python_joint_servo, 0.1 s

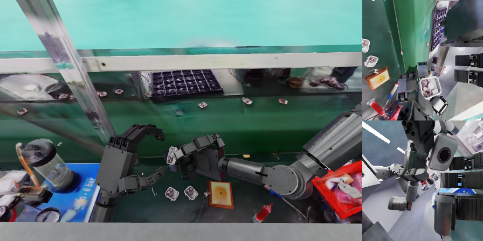R joints -18 80 126 103 -28 -54 58, 316 29 292, -29 89 36, -16 -42 89, 30, tips -58 -67 136, -69 -116 136, -34 -106 113, -6 -90 64. L joints -72 -80 -32 111 141 -49 35, 317 75 314, 29 -77 -57, 94 13 30, 73, tips -58 70 137, -72 151 129, -50 177 130, -11 105 32. Torso joints 88. Base. Camera 59 2 755, 66 1 -75, 0 -100 0
right.servo_j([-0.313, 1.402, 2.195, 1.798, -0.496, -0.937, 1.004])
right.gripper.move(0.030)
right.move_thumb(-0.058, -0.067, 0.136)
right.move_index(-0.069, -0.116, 0.136)
right.move_middle(-0.034, -0.106, 0.113)
right.move_ring(-0.006, -0.090, 0.064)
left.servo_j([-1.257, -1.394, -0.566, 1.943, 2.464, -0.848, 0.608])
left.gripper.move(0.073)
left.move_thumb(-0.058, 0.070, 0.137)
left.move_index(-0.072, 0.151, 0.129)
left.move_middle(-0.050, 0.177, 0.130)
left.move_ring(-0.011, 0.105, 0.032)
torso.move(0.088)
base.move(0.000, 0.000, 0.000)

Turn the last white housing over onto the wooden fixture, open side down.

right.servo_j([-0.310, 1.397, 2.194, 1.804, -0.499, -0.937, 1.004])
right.gripper.move(0.027)
right.move_thumb(-0.059, -0.066, 0.136)
left.servo_j([-1.254, -1.393, -0.568, 1.954, 2.461, -0.840, 0.613])
left.gripper.move(0.076)
left.move_thumb(-0.058, 0.071, 0.137)
